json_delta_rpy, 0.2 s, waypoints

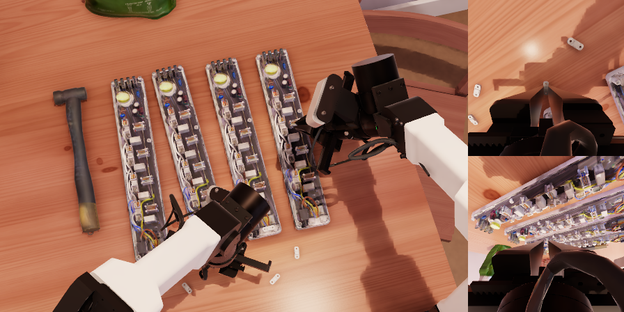R 380 -170 109, 35 58 -74, -85 52 1, 6. L 211 13 12, -1 0 -100, 55 84 0, 6. Camera 29 30 1113, 31 -7 -95, -23 -97 0

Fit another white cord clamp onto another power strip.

{"right": {"position": {"x": 0.0, "y": -0.1, "z": -0.1}}, "left": {"position": {"x": -0.3, "y": 0.1, "z": 6.6}, "rotation": {"roll": -0.1, "pitch": -0.1, "yaw": -3.6}, "grip": 0.00}}
